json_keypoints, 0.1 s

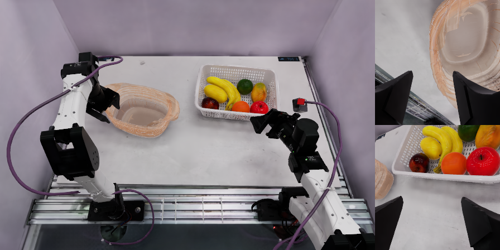R 282 -226 177, 91 33 -23, 18 -85 -49, 84. L 314 330 180, 18 9 -98, 88 -47 12, 61. Camera -204 30 933, 52 2 -85, 0 -100 -2
{"right": {"points": [172.1, -265.9, 204.7, 272.2, -181.8, 202.6, 291.3, -270.1, 151.1]}, "left": {"points": [292.3, 319.3, 297.1, 349.5, 311.3, 184.3, 278.0, 349.3, 174.8]}}

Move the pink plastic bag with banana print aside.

{"left": {"points": [292.9, 317.0, 277.8, 351.2, 310.7, 165.7, 279.9, 346.5, 155.5]}}
